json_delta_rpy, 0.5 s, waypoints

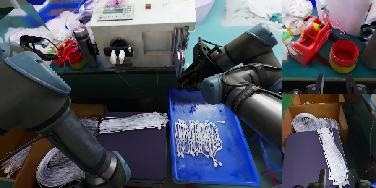R 435 -87 197, 9 67 -74, 99 -14 0, 39. L 665 595 166, 74 -1 -67, 0 -100 1, 40. Camera 1 0 700, 60 11 -79, 7 -99 -9

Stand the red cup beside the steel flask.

{"done": true}
